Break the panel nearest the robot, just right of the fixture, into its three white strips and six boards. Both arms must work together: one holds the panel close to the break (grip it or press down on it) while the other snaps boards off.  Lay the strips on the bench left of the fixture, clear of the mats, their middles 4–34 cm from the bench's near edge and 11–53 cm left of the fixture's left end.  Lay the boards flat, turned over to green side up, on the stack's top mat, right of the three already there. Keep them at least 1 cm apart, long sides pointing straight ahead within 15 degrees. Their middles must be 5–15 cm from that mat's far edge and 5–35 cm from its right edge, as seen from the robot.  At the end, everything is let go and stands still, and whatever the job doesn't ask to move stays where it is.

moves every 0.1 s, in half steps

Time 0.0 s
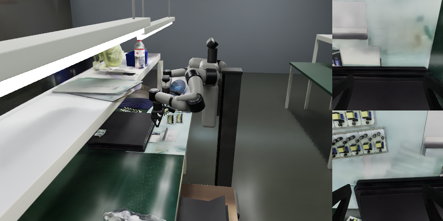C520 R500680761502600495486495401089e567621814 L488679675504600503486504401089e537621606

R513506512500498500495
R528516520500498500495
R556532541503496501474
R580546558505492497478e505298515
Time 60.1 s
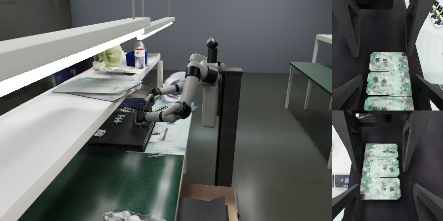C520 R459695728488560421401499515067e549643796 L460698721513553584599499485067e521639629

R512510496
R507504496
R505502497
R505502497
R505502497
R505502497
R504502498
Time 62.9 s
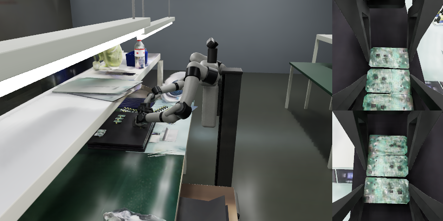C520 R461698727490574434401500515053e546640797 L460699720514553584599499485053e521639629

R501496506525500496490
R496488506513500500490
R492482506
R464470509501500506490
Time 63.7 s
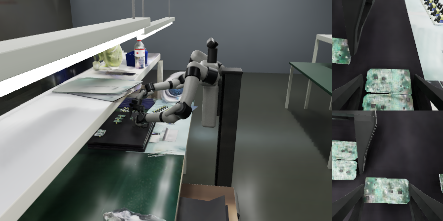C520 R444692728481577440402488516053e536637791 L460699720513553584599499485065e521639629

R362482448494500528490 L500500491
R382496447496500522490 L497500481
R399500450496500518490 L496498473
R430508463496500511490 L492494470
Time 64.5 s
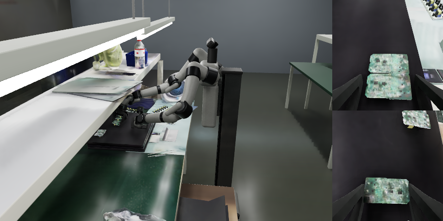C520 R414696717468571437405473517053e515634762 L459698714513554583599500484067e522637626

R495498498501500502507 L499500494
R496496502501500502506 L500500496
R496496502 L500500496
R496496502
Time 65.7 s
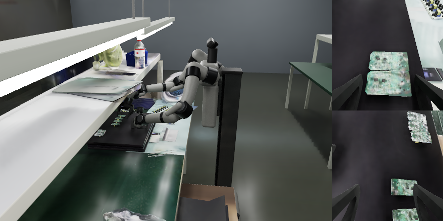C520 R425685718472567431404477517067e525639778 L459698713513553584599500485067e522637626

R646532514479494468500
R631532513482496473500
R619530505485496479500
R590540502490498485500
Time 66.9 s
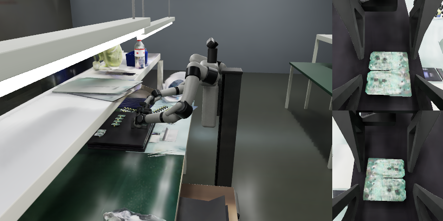C520 R459696719488560421401499515067e548647792 L459698713513553584599500485067e522637626

hold
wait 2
R501504497499502498496 L499500498500502500496
R503508496 L499502498
R502512495500504500500 L498502496500504500500
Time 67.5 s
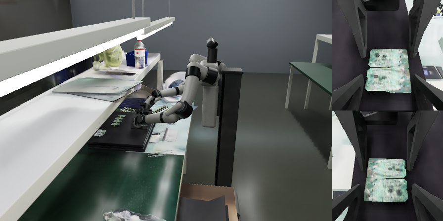C520 R460697719487559421401499516063e548648792 L459699712514553583599499484064e522637626

R502514495500506500500
R500508496
R500502496
R499498498500500500460 L498498501500502500460
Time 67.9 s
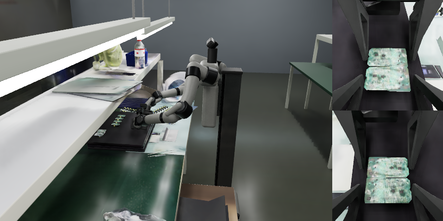C520 R460698718486559420402500518058e549648791 L459699712515553583598499483058e522637626

R497498499500500500460 L498500501500502500460
R497500499502500499460 L500500500500502500460
R499498498500500500460 L500500500500500500460
R499498498500500500460 L500500500500500500460
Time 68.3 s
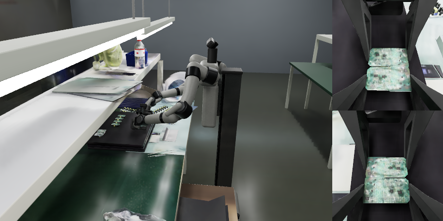C520 R460698718486559421402500518053e549648791 L459699712516553583598498482053e522637626

R500496500513500498490
R501496502523500497490
R502496504529498495490
R502494504529498495490
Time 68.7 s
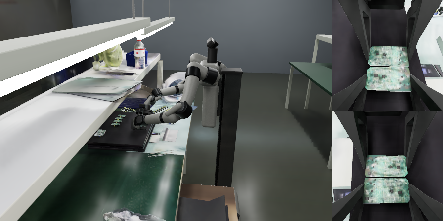C520 R460698718487571431402500519053e546645792 L459699711516553583598498482053e522637626

R500494504529498495490
R500494504525498496490
R502494508513498498490
R504492516
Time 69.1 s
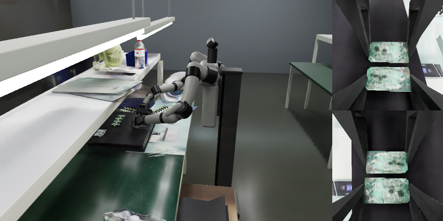C520 R460697719489580440402500518053e542641792 L459699711516553583598498482053e522637626

R504496516
R502500513
R499500507
R501500506
R499500507
R499498507
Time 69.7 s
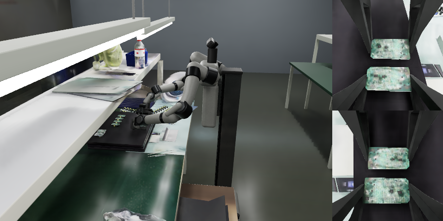C520 R461697721489580441402500518053e542641793 L459699711516553583598498482053e522637626

R500500504
hold
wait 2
R498494505 L496494496
R495488512 L492488493
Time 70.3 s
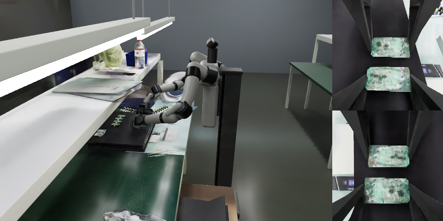C520 R461697722490580441402501518053e542640794 L459699711516553583598498482053e522637627

R478478536501500506490 L464476487496498509490
R462470557502500513490 L437466482492496515490
R441474592504500516490 L394456481487490527490
R429482609503500519490 L373458483486488534490
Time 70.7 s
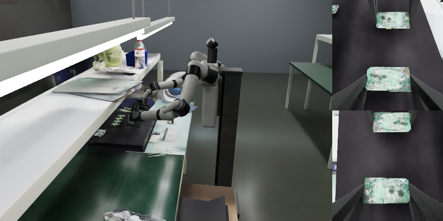C520 R452691734483579441402491517053e543637797 L445693708506560580598510485053e518634629

R421486620503502523490 L364470492485486537490
R423484614503500523490 L363480495485486537490
R417492602503500523490 L386498504488490530490
R405498597504500525490 L405508507491494522490
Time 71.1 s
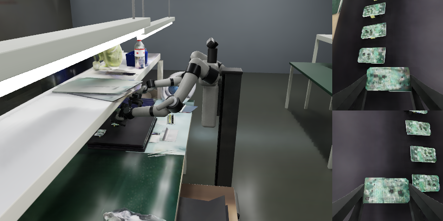C520 R435689759470575442405475517053e540635796 L420692706485567573595531490053e509633641

R413508563500498522490 L439520508495496512490
R423516543500500518490 L464524509
R447524515500498509490 L479518508
R462524501 L487512504
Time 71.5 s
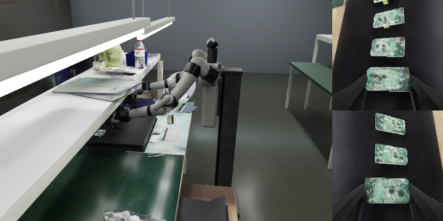C520 R424694770462573442408466518053e529635788 L413696707482568571593534491053e504633651

R476514492 L493502504501502502514
R484508490 L496498502500500500507
R490500489499498503514 L500488496500500500508
R496500491501498502507 L502478490
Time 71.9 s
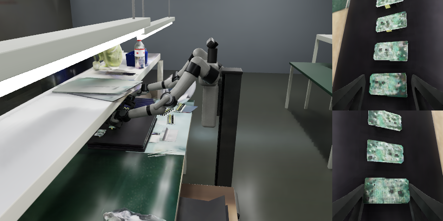C520 R421696770462572442408465518053e522632781 L412695708482566572593536491060e503633653

R498488496501498502508 L518460482499498498510
R500476500 L535448476499498498510
R521458505500502500510 L567442473498498501515
R541450511502502499510 L594454469495496498510e567482379
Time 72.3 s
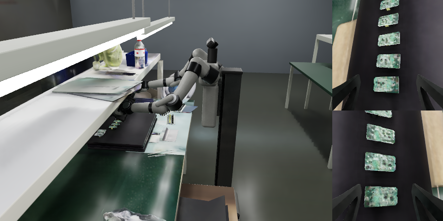C520 R422687768462571441408463516066e529631789 L421680707481565573592537491075e511629635

R579454510504502498515 L613466475496498496514e571474391
R603462509503504496511e615492592 L612470478496498497510
R618466499503502496515e615478583 L583480479496498497508
R618474495502502495510 L557486485
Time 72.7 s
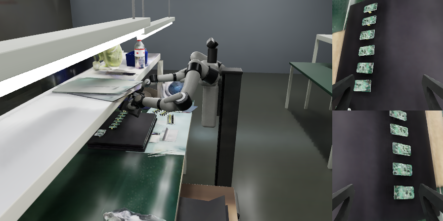C520 R441676766462571440408464515083e548628805 L440672705482566573592537490088e521622619

R588482501504504496508 L524500486496496497500
R556488505 L514508493
R525498505 L503508496
R510504506 L504506500
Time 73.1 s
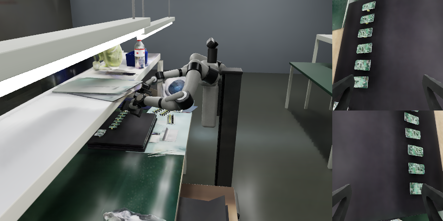C520 R451673765463572442408465515088e557621812 L442672704481567572593536490088e523620617

R500504504 L504506500
R497504504 L504506500
R496502502 L502504499
R496502502
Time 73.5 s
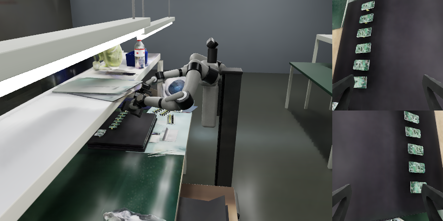C520 R451673766463573442408465516088e558621812 L442673704482567572593536491088e523621617

hold
hold
hold
hold
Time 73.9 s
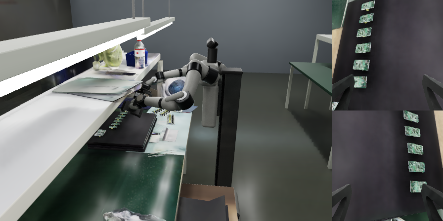C520 R451673766462573442408465516088e558621812 L442673704482567572593536491088e523621617

hold
hold
hold
hold
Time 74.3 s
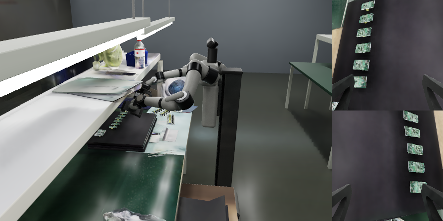C520 R451673766462572442408465516088e558621812 L442673704482567572593536491088e523621617

hold
hold
hold
hold
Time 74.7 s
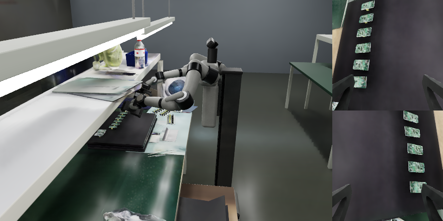C520 R451673766462572442408465516088e558621812 L442673704482567572593536491088e523621617

done
